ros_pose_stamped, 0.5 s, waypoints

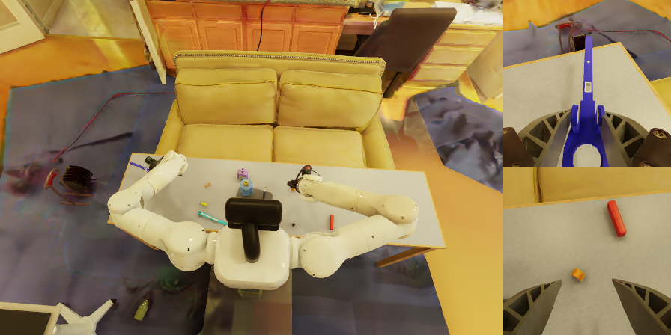R 401 -219 318, 47 0 -88, -9 -99 -4, 51. L 461 565 296, 24 67 -70, 94 -34 0, 26. Camera -164 -8 1500, 49 3 -87, 6 -100 0
right_pose: {position: {x: 0.4010, y: -0.2190, z: 0.3184}, orientation: {x: -0.969, y: 0.049, z: -0.241, w: 0.010}}
right_gripper: {position: 0.0512}
left_pose: {position: {x: 0.4614, y: 0.5645, z: 0.2958}, orientation: {x: -0.756, y: -0.530, z: -0.314, w: 0.222}}
left_gripper: {position: 0.0265}

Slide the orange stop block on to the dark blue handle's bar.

right_pose: {position: {x: 0.4112, y: -0.1883, z: 0.2584}, orientation: {x: -0.911, y: 0.318, z: -0.248, w: -0.088}}
right_gripper: {position: 0.0506}
left_pose: {position: {x: 0.4609, y: 0.5641, z: 0.2954}, orientation: {x: -0.757, y: -0.528, z: -0.317, w: 0.220}}
left_gripper: {position: 0.0000}
